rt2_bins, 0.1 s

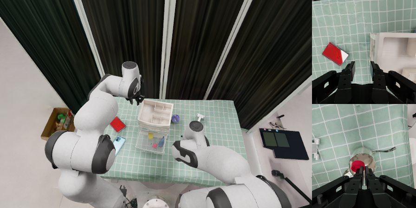R 310 -184 118, 0 1 -100, -98 22 0, 3. L 532 163 279, 0 0 -100, -10 -99 0, 30. Camera -89 -6 1210, 56 3 -83, 8 -100 2

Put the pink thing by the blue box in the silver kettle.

0 128 128 120 128 128 128 255 128 128 128 128 128 128 164
